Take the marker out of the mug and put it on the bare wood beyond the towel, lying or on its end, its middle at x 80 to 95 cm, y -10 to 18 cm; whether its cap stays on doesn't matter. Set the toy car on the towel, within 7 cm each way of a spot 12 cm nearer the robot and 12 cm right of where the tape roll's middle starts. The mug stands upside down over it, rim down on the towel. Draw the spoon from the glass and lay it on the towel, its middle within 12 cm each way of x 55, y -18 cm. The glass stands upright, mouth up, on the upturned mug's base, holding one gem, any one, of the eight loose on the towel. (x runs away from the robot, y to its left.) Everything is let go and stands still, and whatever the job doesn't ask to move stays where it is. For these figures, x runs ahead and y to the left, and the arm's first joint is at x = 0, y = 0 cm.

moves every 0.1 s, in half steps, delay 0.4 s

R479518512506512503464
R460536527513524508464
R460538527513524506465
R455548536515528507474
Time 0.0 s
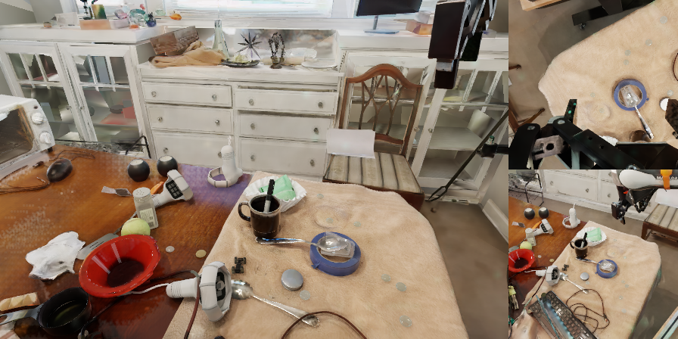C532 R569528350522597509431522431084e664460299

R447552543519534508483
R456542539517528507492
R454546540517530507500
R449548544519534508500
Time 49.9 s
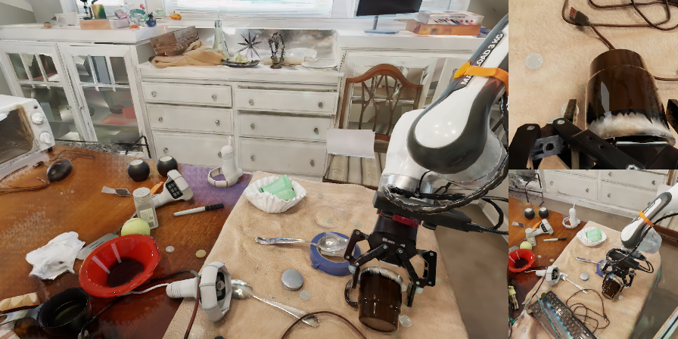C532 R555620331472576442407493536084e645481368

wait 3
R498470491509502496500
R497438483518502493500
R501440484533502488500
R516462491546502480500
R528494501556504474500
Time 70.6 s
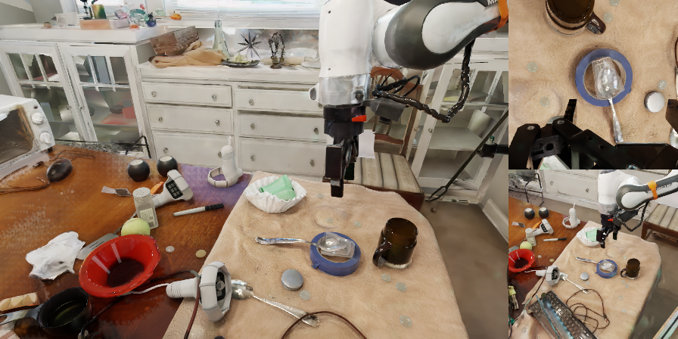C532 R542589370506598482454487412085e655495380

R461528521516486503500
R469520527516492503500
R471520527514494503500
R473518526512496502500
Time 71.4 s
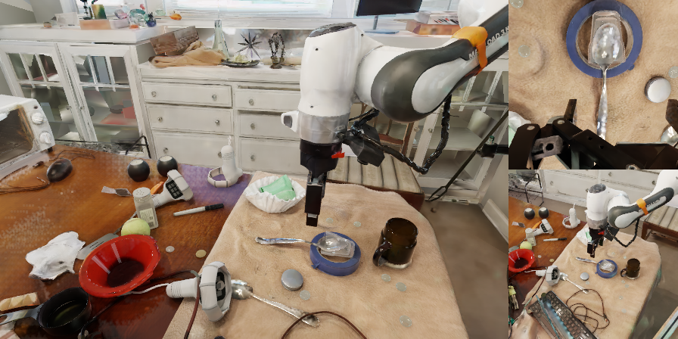C532 R531603369501600495472495404085e643497381

R474508518508498501500
R476506518508498501500
R479502516506500501500
R481496517506500501500
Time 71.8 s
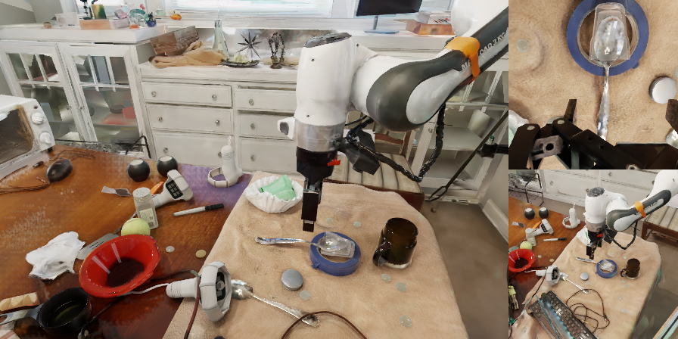C532 R529605369501600497474497403085e641498381

R483494515
R483494515
R483494515
R486494512
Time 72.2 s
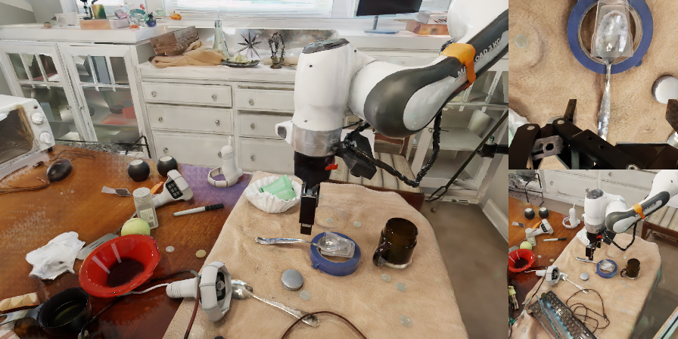C532 R529607369500600498475498403085e639498381

R490496508
R497496506
R503498505
R505498505
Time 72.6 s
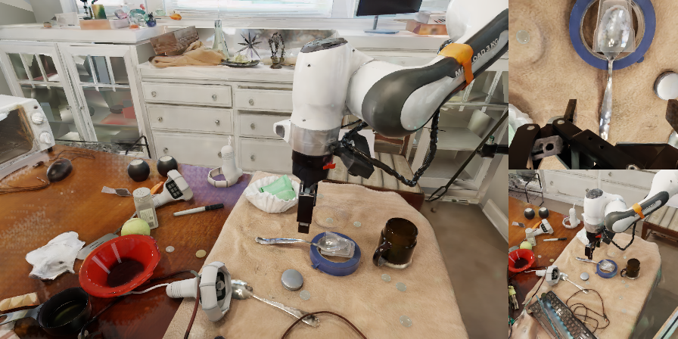C532 R527607370499600499475498403085e639498381

R506498503
R506498501
R504500501
R504500499
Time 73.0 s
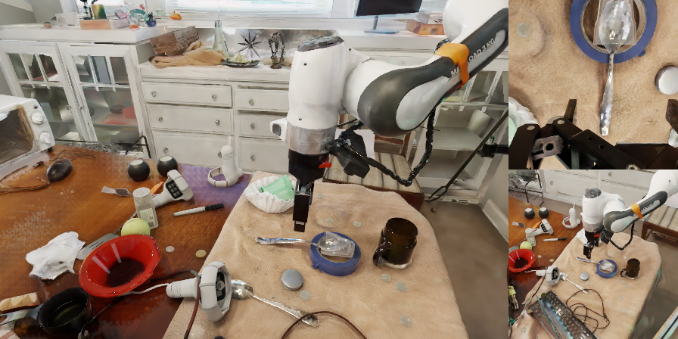C532 R526606371499600499475499403085e638498381

R505502497
R505502497
R505502497
R505528497500502498460
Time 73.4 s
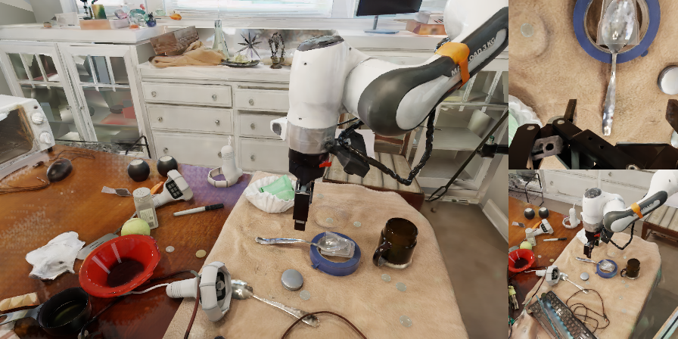C532 R526606372499600500475500403085e638497380

R503550496500502498460
R500564498500502500460
R495550495498502502461
R491544492497502504470
R487538492495502505479
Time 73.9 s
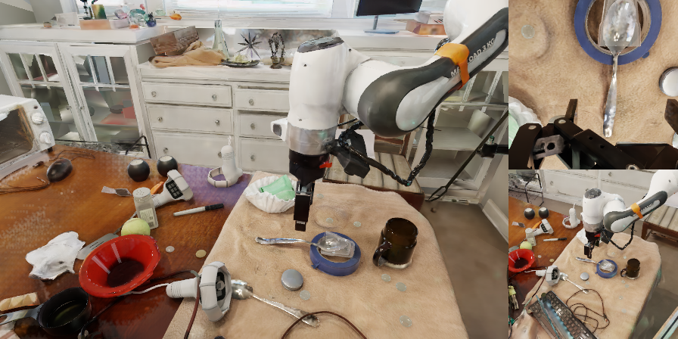C532 R527608372501600501475501403074e637498380

R486538489495502505488
R486538487495502505500
R484536487495502505500
R484532487493502505500
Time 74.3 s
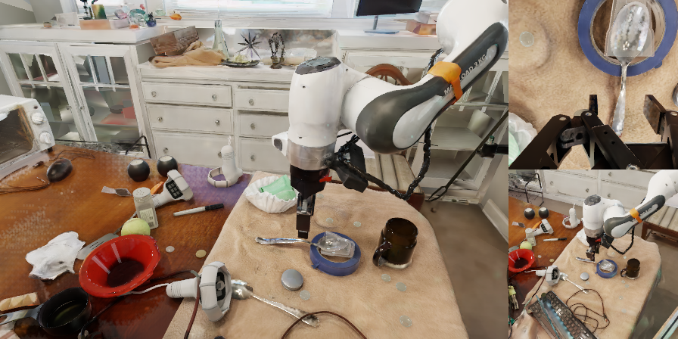C532 R528615373502600502474503403039e635499381

R484530487493502505500
R484530489493502505500e488526510
R481528490495502505500e488524510
R481522490495502503500
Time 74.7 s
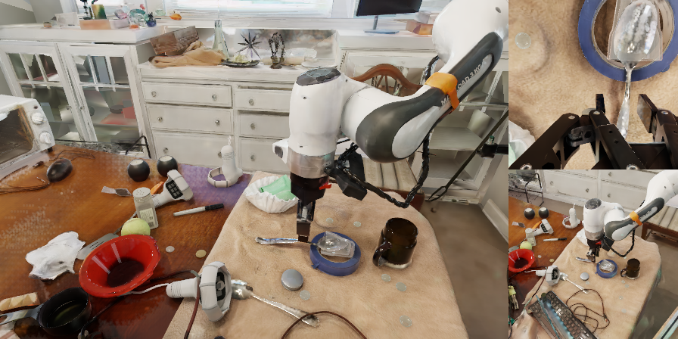C532 R529619373502600503474503403035e634500381

R481514490
R481510490
R481510490495502503500
R483510491495502503500
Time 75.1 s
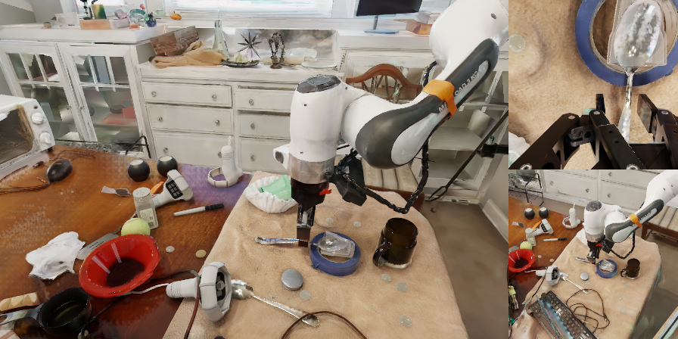C532 R529622373502600502474502403035e633501382

R485510491495502503500
R489508494
R493506495
R496504497
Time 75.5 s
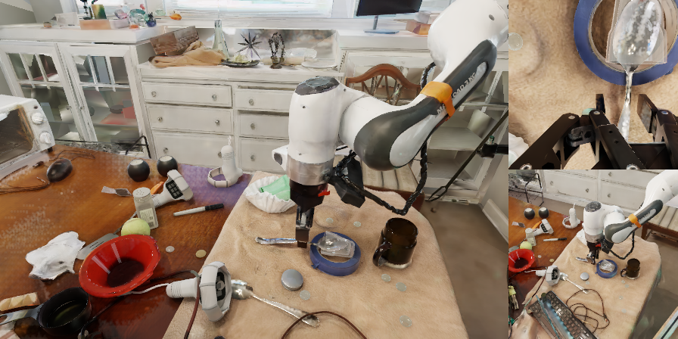C532 R528622372502600502474502404035e632502382

hold
hold
R502496502
R504496503
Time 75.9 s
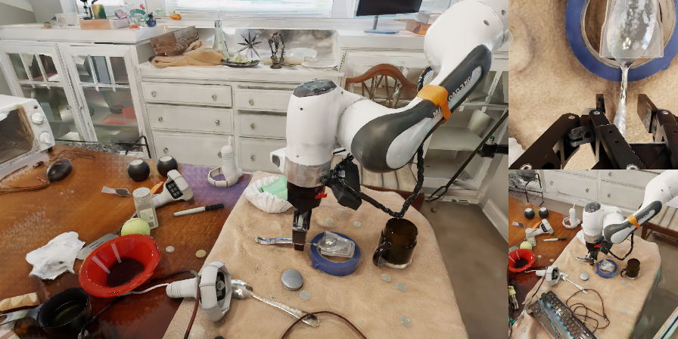C532 R526624371501600500473500404035e632504383

R504496503
R504496503
R504496503
R504496503
R504496503
R504496503502500500465
R504496503502500500465
R504496501502500500467
R504496501500500500476
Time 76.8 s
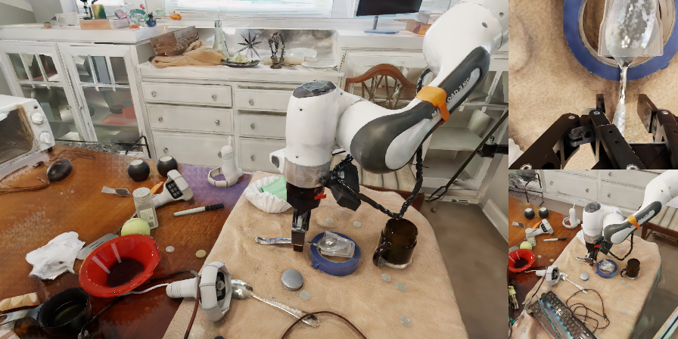C532 R526624371500600499473499404035e632505383

R504498499500500500485
R505500497500500500491
R503500496500500500491
R503500496500500500491
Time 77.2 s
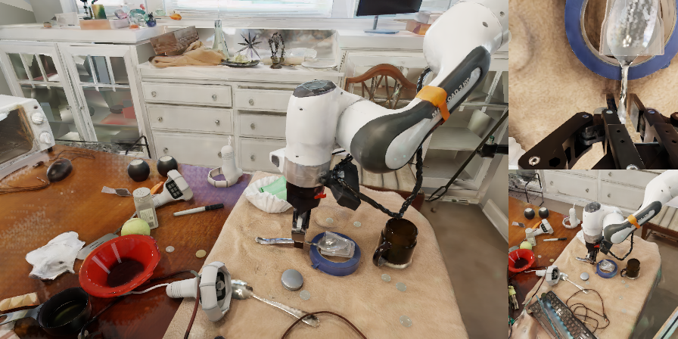C532 R526623372500600500473500404010e632504383

R503500496
hold
hold
hold
R491490502502500511491
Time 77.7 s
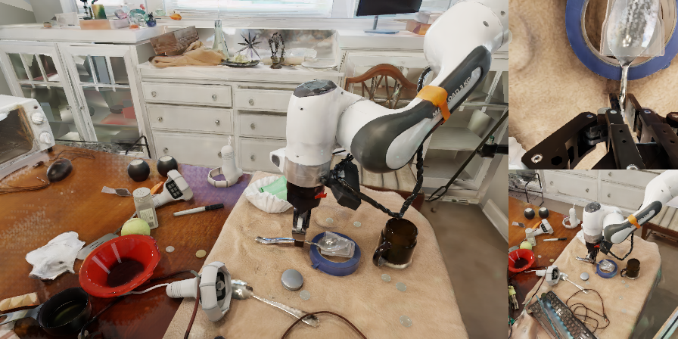C532 R526623371500600500473500404010e632504383

R485482505506500521491
R476474508507500526491
R474470509507500526491
R461470511506500521491
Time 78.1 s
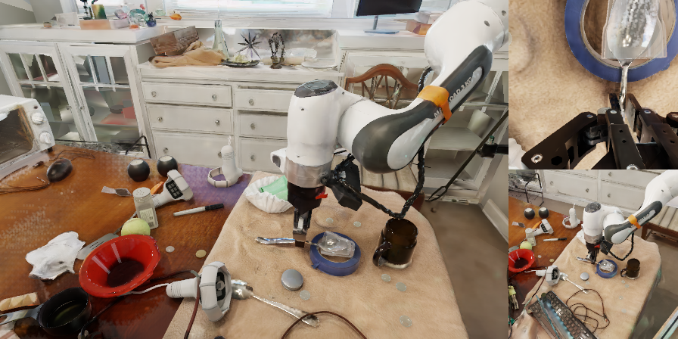C532 R526623371499600500473500404010e633503383

R451470513507500520491
R436470517504500513491
R425468523503500507491
R434444526502500500491
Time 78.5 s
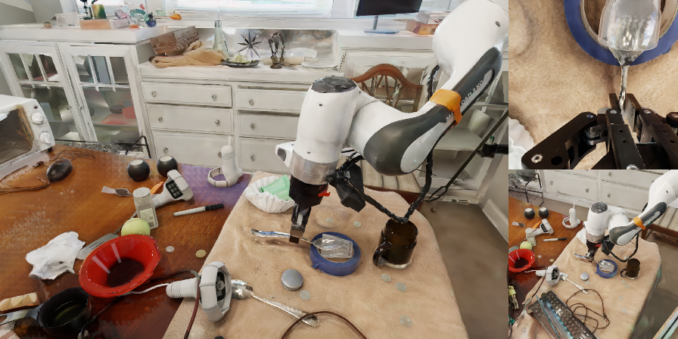C532 R522620373486599504473500404010e635502383

R447422525e477480483
R482394523498498491491e504458476
R515376529496496487491
R553372542499496486491
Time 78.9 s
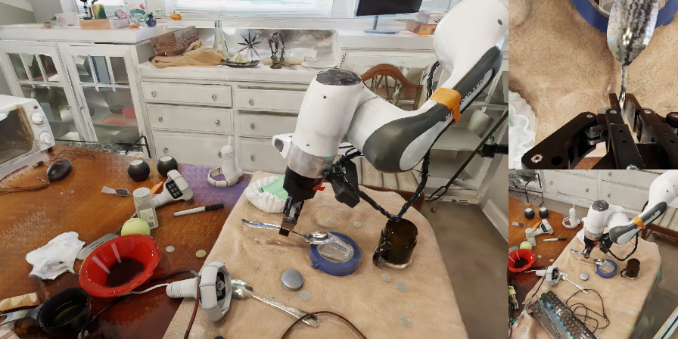C532 R515615375479598506473500404010e635501382

R584376552499494486491
R600410553498494487491
R605440548496496489491e587452469
R602462541496496491491e580462472
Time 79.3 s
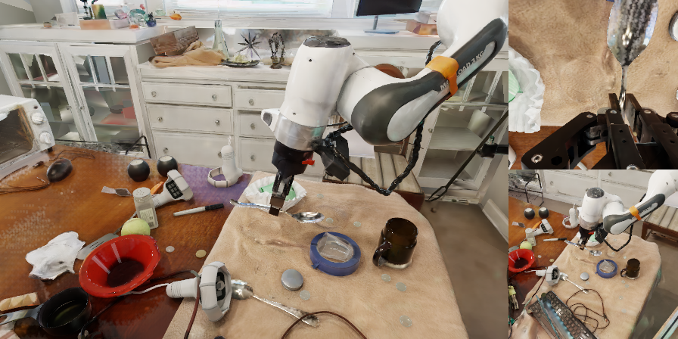C532 R513599378481598505473500404010e638496379

R575476526495496493491
R572482528495496493491
R572484530495496493491
R581482535495496495491
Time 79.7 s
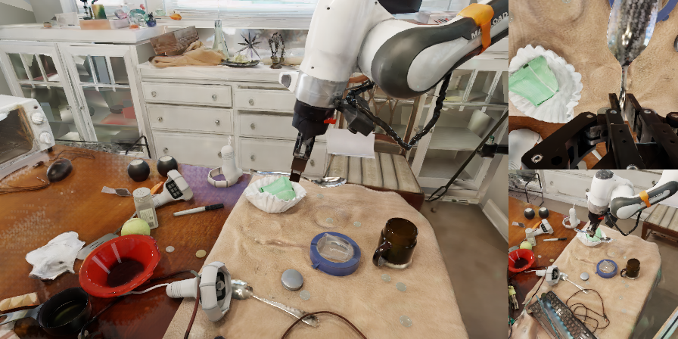C532 R526587386485599505474501403010e649489375

R566480530496496497491
R569480533496496497491
R571480533494496497491
R578480539494496497491
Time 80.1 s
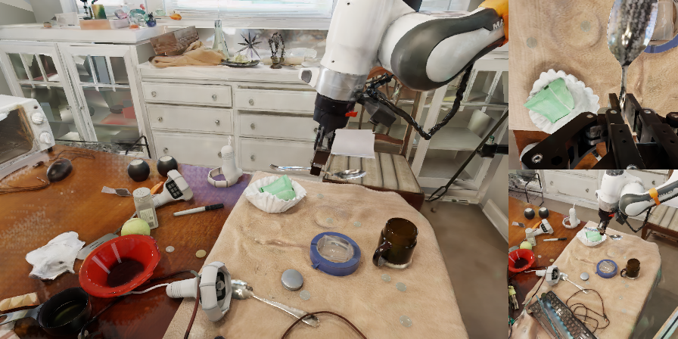C532 R537587390488599505475502403010e658486373

R559480531494496499491e548494480
R561486532494496499491e550498481
R563494534494496499491
R572500540496496499491
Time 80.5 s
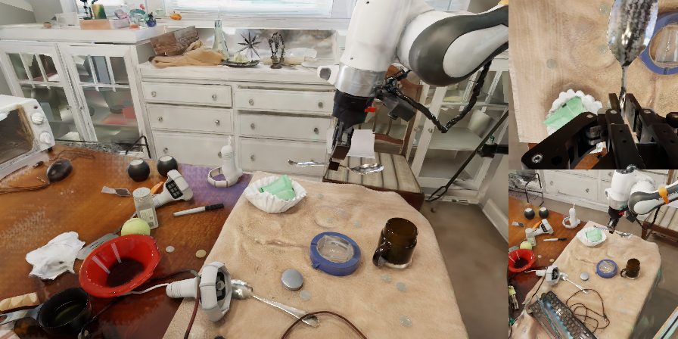C532 R549587395490599505475502403010e667485370

R555496533
R546512529
R536530527497496504491
R533550531497494504491
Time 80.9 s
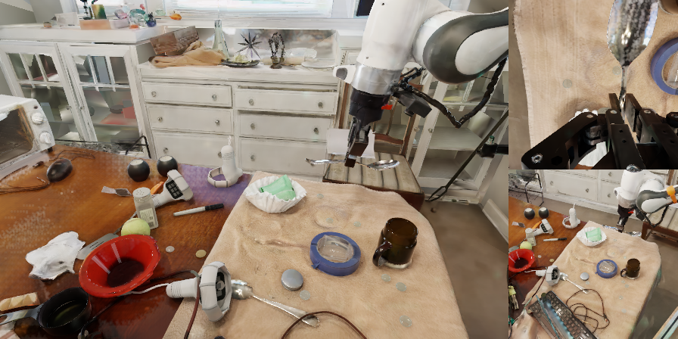C532 R559589400492600504475502403010e673485368

R519540528497494506491
R506550523499496506491
R492558519499496508491
R487574516499496508491
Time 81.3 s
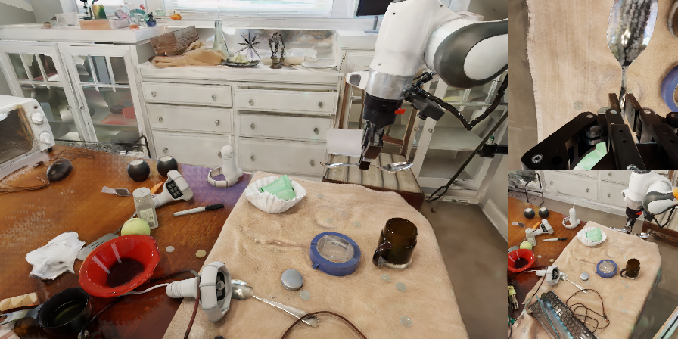C532 R568594403495600503475502403010e678486366

R481560513499496508491e482528533
R477564512499498508491e477532538
R475562514499500506491
R477562514
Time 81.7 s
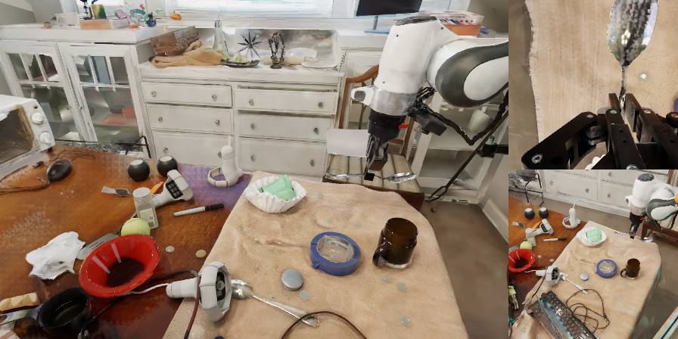C532 R572604404495600503476502403010e677487368

R475556516
R472542517
R472534519499500506491
R472530521499500506491
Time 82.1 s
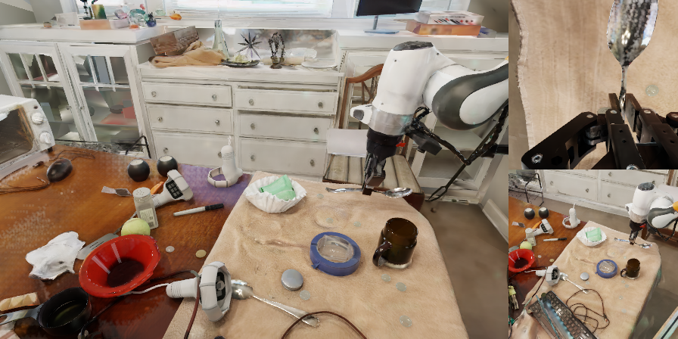C532 R573615404494600502477501403010e675490372

R472528519499500506491
R472526519499500506491
R470524517499500506491
R472524517499500506491
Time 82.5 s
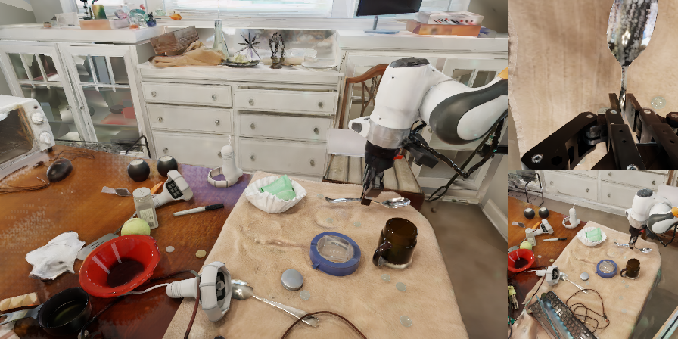C532 R573621404494600503477501403010e672492374

R472524517
R472522517
R473516515
R473512515
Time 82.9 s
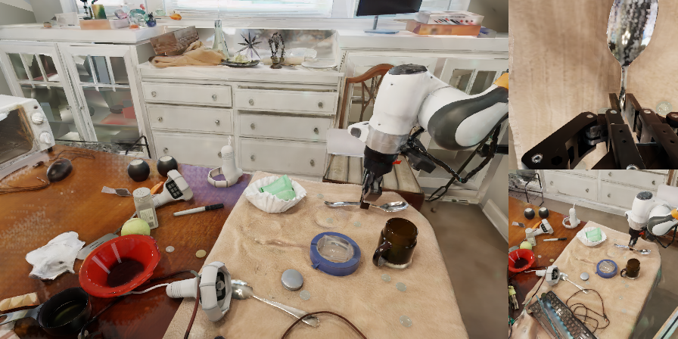C532 R573624404494600503478501403010e672494376

R473508515
R475506516
R475506516
R475506516
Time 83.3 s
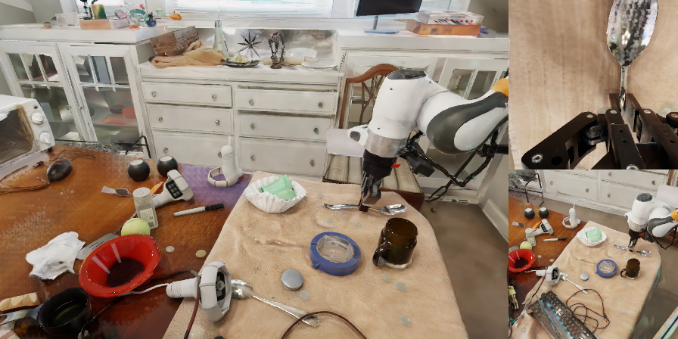C532 R573626404494600503478501403010e671495377

R477508514
R482506509
R491506504
hold
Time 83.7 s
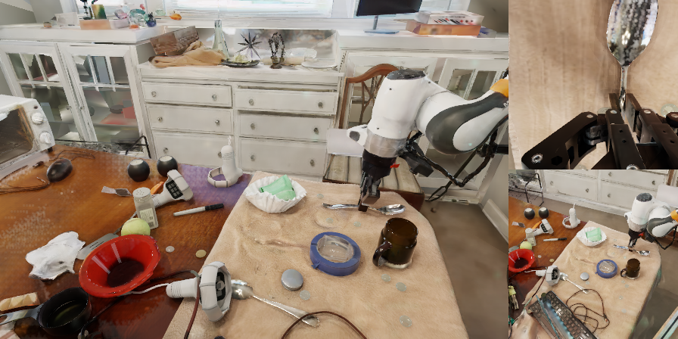C532 R572626405493600503477501403010e671496378

R504500499
R506498499
R507498497
R507498497
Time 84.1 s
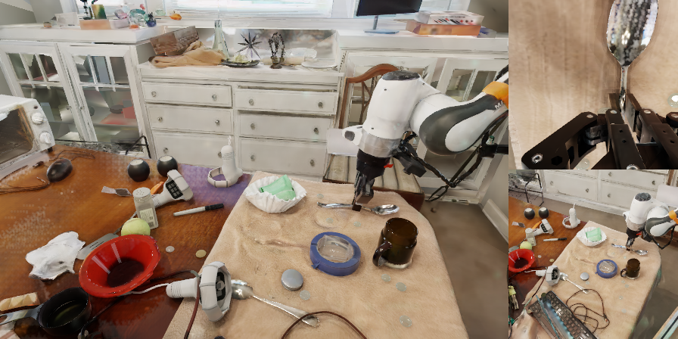C532 R569627406491600502477500403010e671499379

R509498498
R509498498
R507498497
R507498497
R507498497
R507498497500500498540
R507498497500500498540
R506498499500500498540
R502496500500500500538
R500494500500500500529
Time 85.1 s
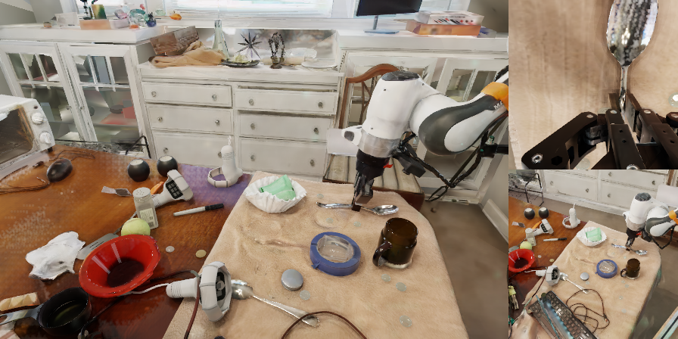C532 R569627406491600502477500403010e671499379

R500494500500500502521
R498496500500500502513
R498496500500500502505
hold
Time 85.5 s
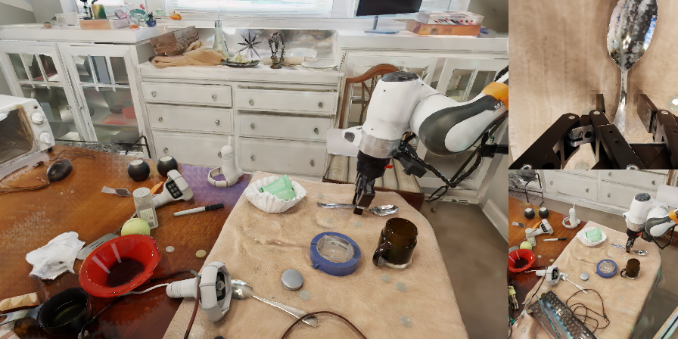C532 R570627406492600502477500403044e671499379

R496498499
hold
hold
hold
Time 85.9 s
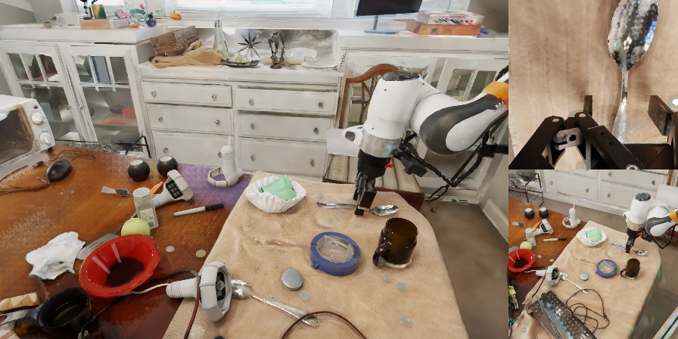C532 R570626406492600502477500403057e671498379

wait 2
R500462498
R500424498
R502382500
R512360502
R509354494502500488500e506414426
R505358483501500482500e491418429
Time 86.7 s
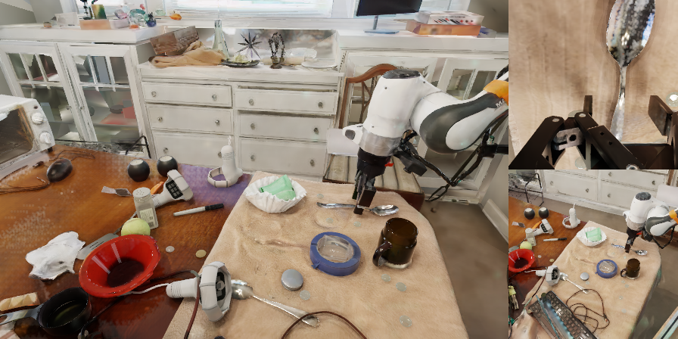C532 R568623406489599501477499403057e673496377

R483378460498500469500
R463396444495500458500
R446426441494502454500
R435448445495504452500
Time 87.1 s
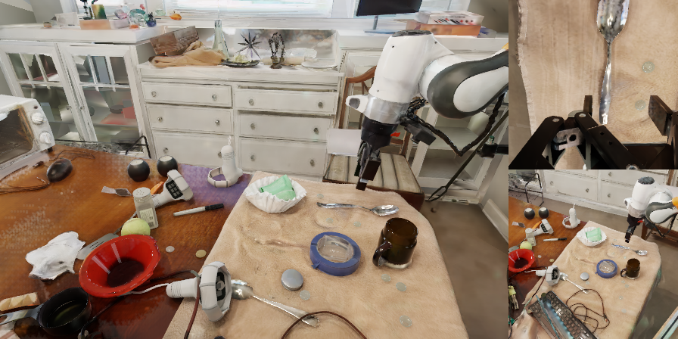C532 R567601404490599500477497403057e674488370

R442464463497506461500
R443480469497506461500
R445490469495508460500
R452494473494508464500e379522514
